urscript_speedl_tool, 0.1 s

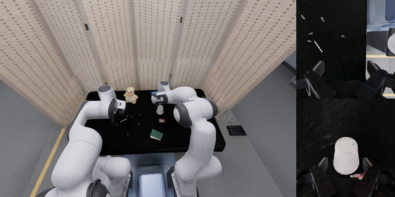R 136 1008 715, -1 100 0, 95 1 -32, 70. L -224 792 442, 1 100 -1, 1 -1 -100, 85. Camera 1109, 1 78 63, 100 -1 0

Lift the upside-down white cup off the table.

speedl(in_tool([0.001, 0.000, 0.029, 0.00, 0.00, 0.00]), a=5) # right
rq_move(78) # right
speedl(in_tool([0.000, 0.000, 0.000, 0.00, 0.00, 0.00]), a=5) # left
rq_move(0) # left
